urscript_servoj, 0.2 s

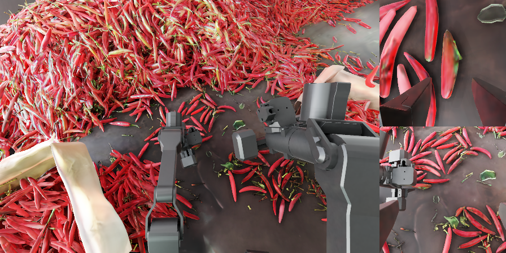R joints -32 80 109 -80 -17 -16, 287 -262 365, 67 -8 -74, -16 -99 -4, 86. L joints -27 140 124 -52 18 71, 472 -165 58, 16 -44 -88, -96 15 -25, 34. Camera 149 1 753, 50 -26 -83, -46 -89 0
servoj([-0.5652, 1.3952, 1.9023, -1.3875, -0.2944, -0.2780]) # right
rq_move(0) # right
servoj([-0.4765, 2.4493, 2.1728, -0.9159, 0.3216, 1.2427]) # left
rq_move(153) # left

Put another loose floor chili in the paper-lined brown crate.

servoj([-0.4829, 2.4715, 2.1750, -0.8944, 0.3214, 1.2423]) # left
